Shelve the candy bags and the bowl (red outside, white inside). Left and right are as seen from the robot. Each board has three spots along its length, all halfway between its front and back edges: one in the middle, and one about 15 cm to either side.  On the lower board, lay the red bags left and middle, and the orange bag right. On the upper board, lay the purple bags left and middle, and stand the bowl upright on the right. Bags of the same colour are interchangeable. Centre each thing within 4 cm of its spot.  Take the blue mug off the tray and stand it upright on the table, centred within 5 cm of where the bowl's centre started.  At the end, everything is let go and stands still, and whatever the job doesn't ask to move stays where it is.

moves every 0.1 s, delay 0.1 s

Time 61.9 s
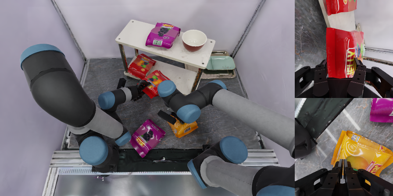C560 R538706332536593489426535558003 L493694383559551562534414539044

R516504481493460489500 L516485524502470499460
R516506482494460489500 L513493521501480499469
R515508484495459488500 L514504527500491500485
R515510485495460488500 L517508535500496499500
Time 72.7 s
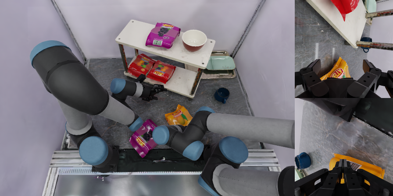C560 R548717324556576531433564463001 L514703372579561511561421505085

L520504478500542500500
L519505479501541499500
L519506480501541498500
L516508482501540497500
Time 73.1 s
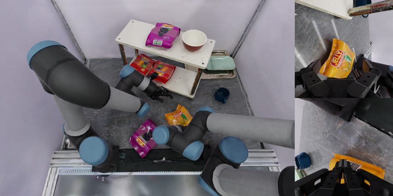C560 R548717324556576531433564463001 L521705363574561470555421473085

L515510483500539497500
L510510488501531497500
L507509492501524498500
L503505497501512499500
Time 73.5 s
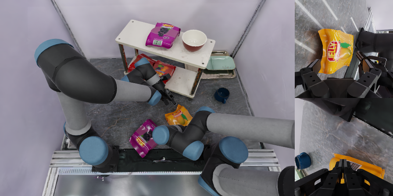C560 R548717324556576531433564463001 L526708358555559441535419453085

L503502499500506499500
hold
hold
hold
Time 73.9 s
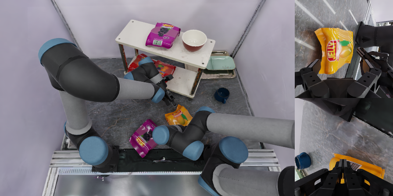C560 R548717324556576531433564463001 L526709357551558437531419450085

hold
R500508500
R499517500500502500499
R499520500
R500517500
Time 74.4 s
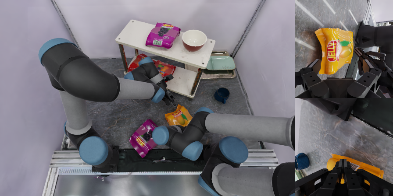C560 R548720324556577531433564464001 L526709357551558437530419450085

R501514499
R502513498
R503512496
R504511494
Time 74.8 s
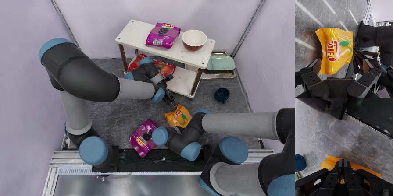C560 R547725324557577531432564464001 L527709357551558437530419450085

R504510493
R503510493
R502507495
R502505497
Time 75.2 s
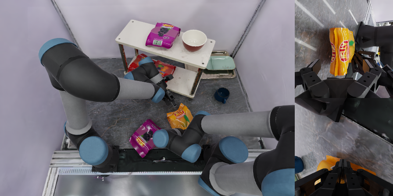C560 R548728323557576531432565464001 L527709357551558437530419450085

R501502498
R501502497
R501502497
R501502497
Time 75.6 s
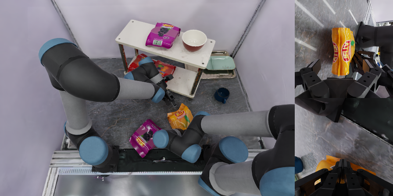C560 R548728323557576531432565464001 L527709357551558437530419450085

R501502498
R501501498
R501501499
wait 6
L506506494498500503500
L513511488495501506500
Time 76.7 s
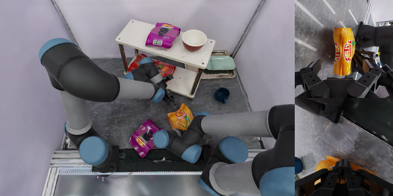C560 R549729322557576531433564464001 L527709357551558437531419450085

L516515483495501506500
L515515482498501503500
L513516481
L512517480
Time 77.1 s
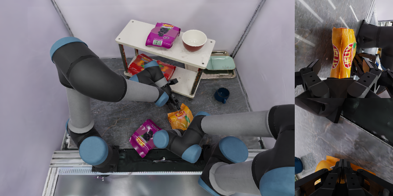C560 R549729322557576531433564464001 L532714352547558434534419453085

L511516481
L510515482
L506508489499500501460
L501503494499500501460
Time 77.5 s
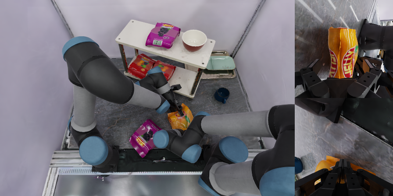C560 R549729322557576531433564464001 L536719346547558434534419453084

L499499498499500501460
L499498499500500500460
R495491496 L500497499500500500460
R489481494 L499496499500500500460
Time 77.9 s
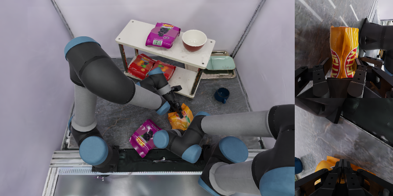C560 R549729322557576530433564464001 L537719345547558433534419453048

R474474487 L498485502500500500460
R463474482 L496474504500500500460
R454476478 L495467507
R453477477 L495468507500499500460
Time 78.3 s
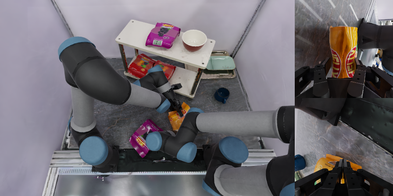C560 R539720317557576530433565464001 L536714346546558433535419453046

R461482481 L497479505501499499460
R469486485 L499489502501500499460
R484493493 L500497501
R492497497 L500497501
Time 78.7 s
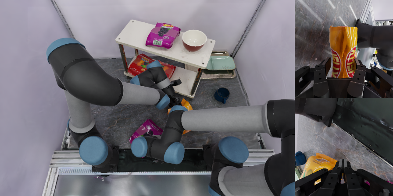C560 R527714310557576530433565464001 L535708347547558433534419453046

L500498501
L500498501
hold
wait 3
R498493493500496501514 L496495504499491500490
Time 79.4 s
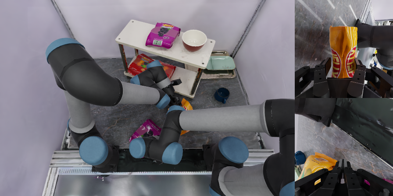C560 R526714310557576530433564464001 L535707347547558433534419453045

R495488486500493501513 L493490509499483500490
R493483481500490501529 L487482517499469499490
R493483480500490501517 L485478521499463499490
R494482480500489502531 L481476524498457498490
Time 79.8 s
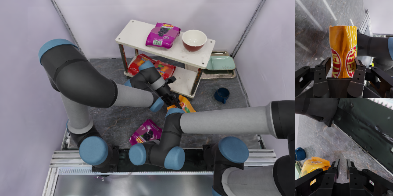C560 R524710305553577535435564458021 L532703352562557447544418463045

R494482479500489502518 L482476524498457498490
R493482480500490502530 L482477524499457498490
R493482479500490502518 L483478524500457498490
R493482479500490502531 L485480523500457497490
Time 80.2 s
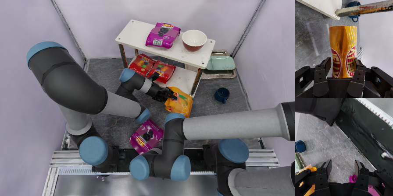C560 R522704298547578542440563450052 L525694361582555487554416491045

R494482479499489501518 L486481523500457497490
R493481478499489501524 L489482524500457497490
R493479477499488502511 L490483525501458498490
R490473469500485503508 L499483526502458498490
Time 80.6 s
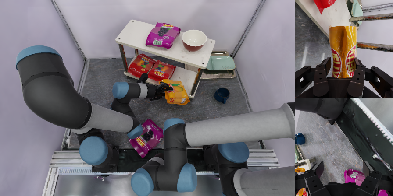C560 R519697290539579547446561442081 L520687370579552533548415519045

R489468463500481503500 L507483526503459498490
R489471466499483502500 L525486527503466498490
R492477474499486502500 L537489528502472497490
R496488487499493501500 L539499529501481497490
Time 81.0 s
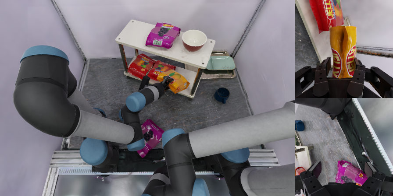C560 R516687278526580553458559432085 L524681380555549568533413536044

R499494494500497501500 L532506529500486498490
L527514533500488500490
L528516537500486500490
L526519538500486500490
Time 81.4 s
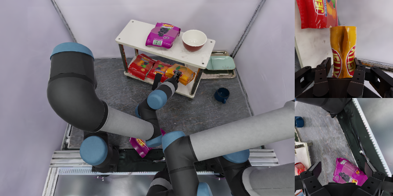C560 R515685276523581554460559430085 L536683392542547577523412541044

L525520536500487500490
L519523528500491500490
L515526521500494500490
L509528513
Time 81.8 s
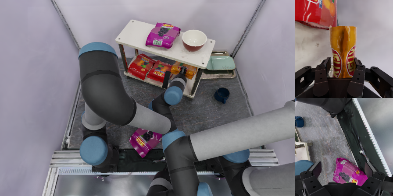C560 R515685276523581554460559430085 L544690404531547583517412544044

L509528511
L506524507
L504520506
L501511502
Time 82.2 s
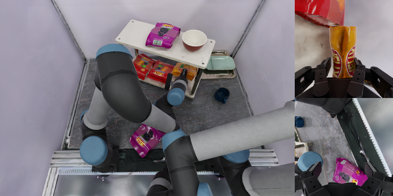C560 R515685276523581554460559430085 L547699407529547583516412544044

L501506501
hold
hold
hold
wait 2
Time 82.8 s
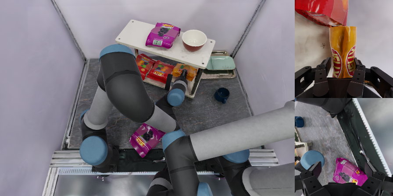C560 R515685276523581554460559430085 L547701408529547583516412544044

hold
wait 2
L500501500500501500540
L500501500500501500540
L500502500500500500540
